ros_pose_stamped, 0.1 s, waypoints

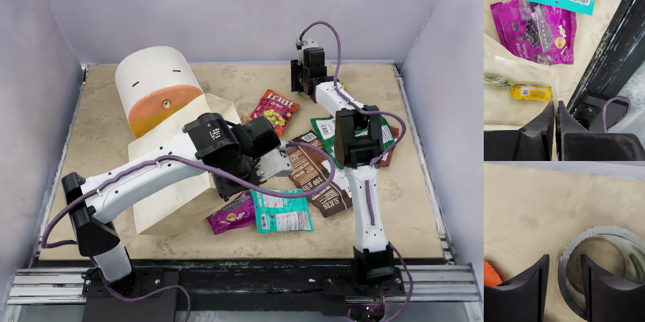R 656 -197 37, 80 10 -59, 12 -99 0, 34. L 155 28 241, 13 -18 -97, -94 -32 -6, 2. Camera -171 0 972, 48 0 -87, -1 -100 0
right_pose: {position: {x: 0.6559, y: -0.1968, z: 0.0365}, orientation: {x: -0.891, y: -0.056, z: -0.450, w: 0.027}}
right_gripper: {position: 0.0344}
left_pose: {position: {x: 0.1554, y: 0.0278, z: 0.2408}, orientation: {x: 0.806, y: -0.581, z: 0.106, w: 0.037}}
left_gripper: {position: 0.0025}

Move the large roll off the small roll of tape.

right_pose: {position: {x: 0.6585, y: -0.1918, z: 0.0429}, orientation: {x: -0.884, y: -0.058, z: -0.462, w: 0.033}}
right_gripper: {position: 0.0351}
left_pose: {position: {x: 0.1555, y: 0.0275, z: 0.2405}, orientation: {x: 0.806, y: -0.581, z: 0.106, w: 0.035}}
left_gripper: {position: 0.0000}
